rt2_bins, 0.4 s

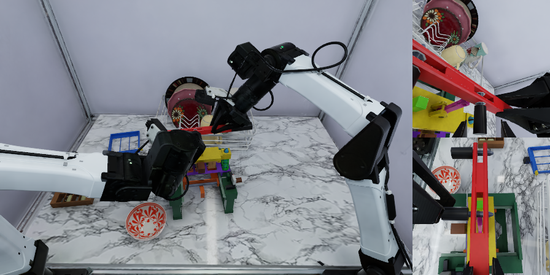R 303 -21 275, -8 64 -77, 99 12 0, 16. L 252 36 276, 94 -27 -21, 5 -51 86, 33. Camera -186 11 652, 77 -1 -64, 0 -100 2

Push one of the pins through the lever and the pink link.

0 128 128 128 128 128 128 255 131 127 127 128 128 128 165
